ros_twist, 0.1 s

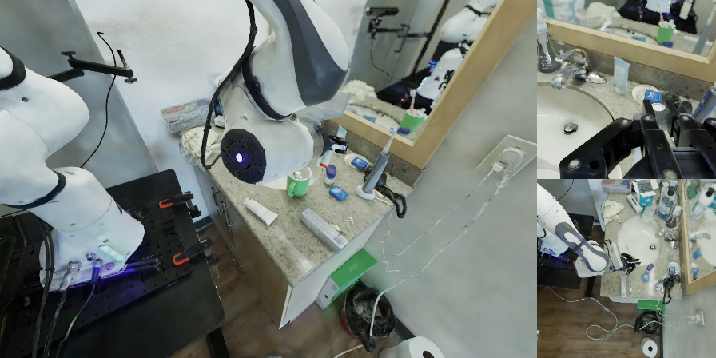R 575 -134 229, 85 35 -39, 41 -91 8, 17. Camera 209 -441 518, 37 61 -70, 86 -50 1

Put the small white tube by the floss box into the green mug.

twist: {linear: {x: -0.014, y: 0.066, z: -0.067}, angular: {x: 0.40, y: -0.18, z: -0.34}}
gripper: {position: 0.000}
